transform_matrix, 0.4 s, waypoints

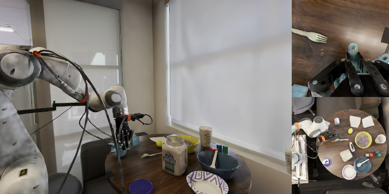R 391 179 75, 5 -23 -97, -96 -27 2, 21. Camera 162 -565 409, 44 90 -7, 90 -44 -2
matrix: 0.269 -0.962 0.050 0.391 -0.934 -0.273 -0.232 0.179 0.237 0.016 -0.971 0.075; gripper: 0.021

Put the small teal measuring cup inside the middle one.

matrix: 0.248 -0.966 0.066 0.392 -0.937 -0.257 -0.237 0.177 0.246 -0.003 -0.969 0.075; gripper: 0.000
